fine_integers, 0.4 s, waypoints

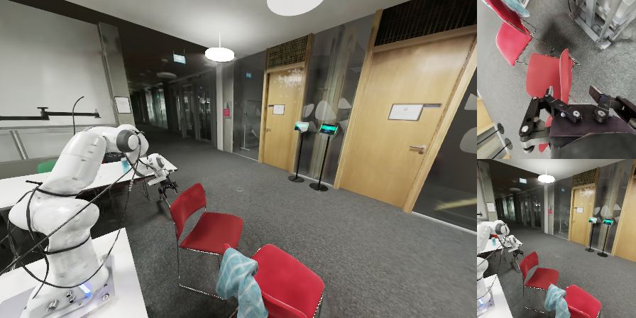R 471 378 803, 15 -41 -90, -71 58 -39, 88. Camera 160 -710 1439, 64 70 -30, 74 -67 2
47093,37847,80268,12398,-27731,6938,8780

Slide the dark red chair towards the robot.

47759,37838,80132,12405,-27829,7000,8780
